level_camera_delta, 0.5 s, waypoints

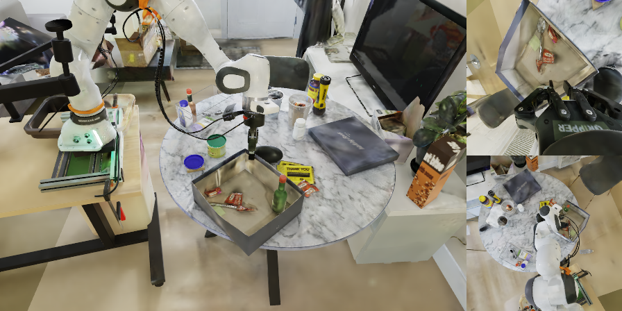R 64 738 794, -4 93 -36, 11 36 93, 32. Camera 907, 0 68 73, 100 1 0

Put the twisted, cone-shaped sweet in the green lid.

R493519414516499499499
